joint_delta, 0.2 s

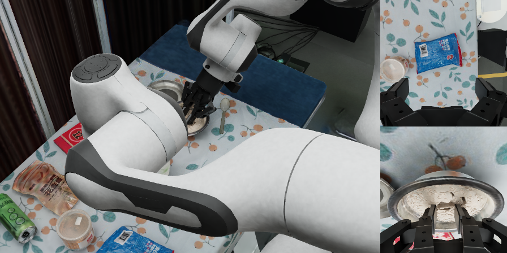R joints -9 22 12 -135 74 147 -3, 507 -144 42, 17 59 -79, -96 29 0, 25. L joints 0 -41 1 -154 0 112 46, 321 254 296, -3 0 -100, -100 1 3, 85. Camera -57 523 1045, 41 -49 -77, -77 -64 1

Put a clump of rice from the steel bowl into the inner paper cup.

R499514501504513508482499
